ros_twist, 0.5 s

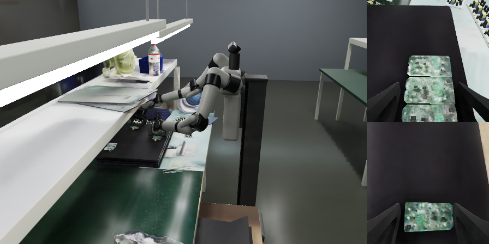R 612 -117 83, 30 63 -72, 93 -4 35, 60. L 434 -48 75, 0 -84 -54, -100 0 1, 67. Camera 30 1851 855, 12 -93 -34, -99 -13 0

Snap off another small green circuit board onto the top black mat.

right_twist: {linear: {x: 0.001, y: -0.006, z: 0.012}, angular: {x: 0.00, y: 0.00, z: -0.01}}
right_gripper: {position: 0.060}
left_twist: {linear: {x: 0.000, y: 0.001, z: 0.000}, angular: {x: 0.00, y: 0.00, z: 0.00}}
left_gripper: {position: 0.069}
